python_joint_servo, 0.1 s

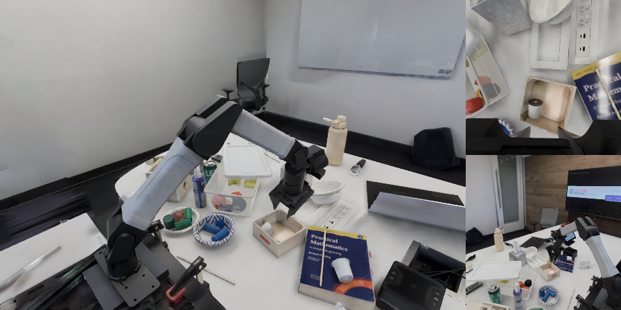R joints -21 137 102 -41 -20 -15, 451 -122 140, 33 24 -91, -1 -97 -25, 47. Camera -105 -469 663, 63 63 -44, 69 -72 -4
arm.servo_j([-0.364, 2.394, 1.784, -0.717, -0.349, -0.265])
arm.gripper.move(0.047)

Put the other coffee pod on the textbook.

arm.servo_j([-0.311, 2.376, 1.730, -0.704, -0.311, -0.133])
